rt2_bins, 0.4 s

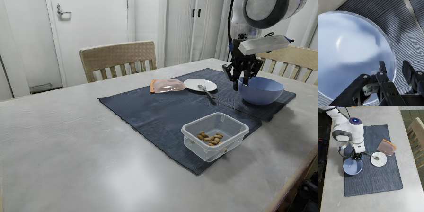R 495 -140 63, -8 -15 -99, 49 85 -17, 33. Camera 186 514 314, 67 -59 -46, -64 -77 5

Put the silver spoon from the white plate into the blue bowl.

0 137 140 154 131 126 126 162
